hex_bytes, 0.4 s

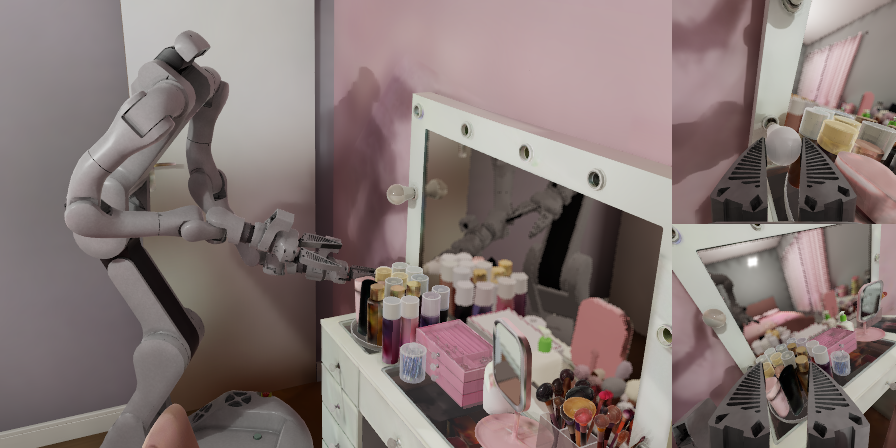R 1 744 1781, 95 31 8, -2 33 -94, 79. L 147 887 1961, 99 16 -3, 0 -19 -98, 64. Camera 1013, 0 34 94, 100 0 0

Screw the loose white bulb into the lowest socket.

8008008008008008005528237E98588047E280A824
